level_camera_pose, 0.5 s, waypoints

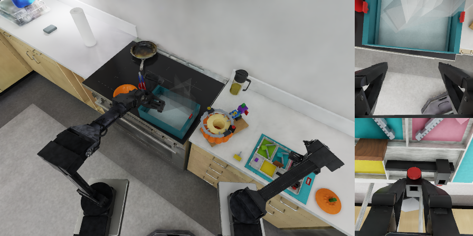R 617 1010 266, -20 94 -26, 82 2 -58, 22. L -108 778 536, 21 88 43, 90 -1 -43, 78. Camera 1082, 1 86 51, 100 -1 0
R654753316480594474582502442022 L473695384521588543590499457078

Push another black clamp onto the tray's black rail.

R655754316480594473582501443000
